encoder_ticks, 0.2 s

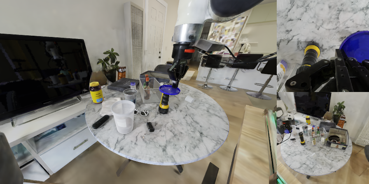R joints -3 -8 28 -148 5 144 22, 405 181 238, 1 -1 -100, 3 100 -1, 3. Camera 227 547 391, 69 -57 -45, -64 -77 0
2014,1952,2363,363,2104,3686,2293,3

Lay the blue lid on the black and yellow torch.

1970,1965,2303,433,2098,3617,2183,0
